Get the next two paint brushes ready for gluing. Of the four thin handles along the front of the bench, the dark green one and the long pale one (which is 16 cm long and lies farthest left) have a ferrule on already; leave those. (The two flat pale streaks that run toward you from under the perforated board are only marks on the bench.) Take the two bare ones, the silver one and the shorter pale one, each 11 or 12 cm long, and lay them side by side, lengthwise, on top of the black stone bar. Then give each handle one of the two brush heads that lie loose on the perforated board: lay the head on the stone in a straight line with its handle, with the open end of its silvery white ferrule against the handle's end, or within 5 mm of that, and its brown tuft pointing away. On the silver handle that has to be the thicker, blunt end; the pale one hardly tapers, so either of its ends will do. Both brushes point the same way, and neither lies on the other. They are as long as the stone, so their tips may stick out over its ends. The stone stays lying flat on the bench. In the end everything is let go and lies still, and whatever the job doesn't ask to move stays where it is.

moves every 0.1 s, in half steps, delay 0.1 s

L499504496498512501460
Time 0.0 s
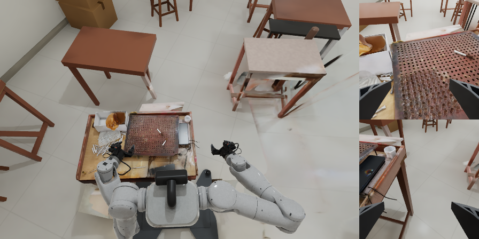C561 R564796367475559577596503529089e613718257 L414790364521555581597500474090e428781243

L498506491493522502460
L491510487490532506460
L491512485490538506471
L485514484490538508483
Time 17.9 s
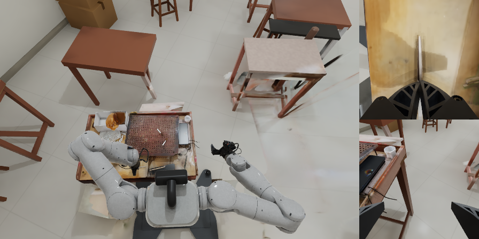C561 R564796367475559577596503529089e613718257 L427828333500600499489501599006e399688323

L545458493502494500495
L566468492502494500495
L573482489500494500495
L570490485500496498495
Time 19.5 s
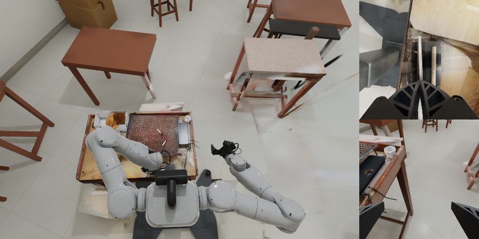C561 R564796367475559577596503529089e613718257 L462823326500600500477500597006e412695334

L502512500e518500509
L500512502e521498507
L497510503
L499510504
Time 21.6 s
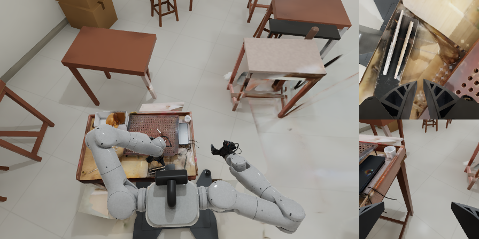C561 R564796367475559577596503529089e613718257 L466813346500600500442500582019e414688332

L516486568500470500500
L515488564502474500500
L516492562502476500500
L514494561500474500500
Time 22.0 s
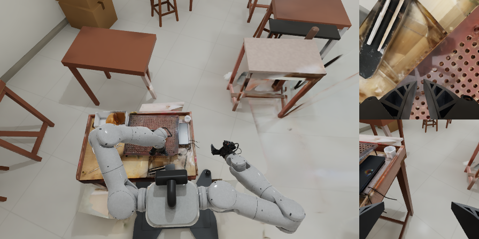C561 R564796367475559577596503529089e613718257 L468811358500600500427500569019e418688333

L514494559500476500500
L510496533500486500500
L510500527500490500500
L507502529500488500500
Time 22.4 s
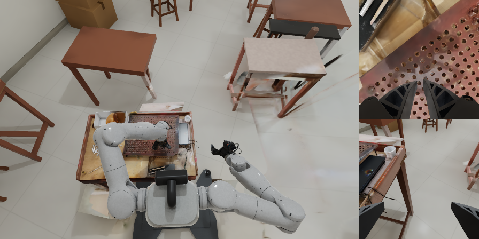C561 R564796367475559577596503529089e613718257 L470810367500600500419500559019e422689335

L507502531500488498500e525500506
L507502522500490498500e524498504
L503500519500492500500
L504500516500494500500
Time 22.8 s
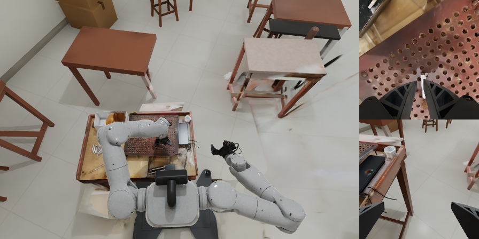C561 R564796367475559577596503529089e613718257 L471810372501600500415500553019e425690336

L503502511
L504502509500496502500
L503500511500494500500
L501500511
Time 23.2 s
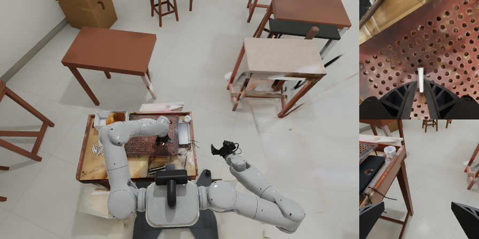C561 R564796367475559577596503529089e613718257 L472810374500600500413500550019e427690337

L502502509500496500500
L501502502e512496501
Le510494500
hold
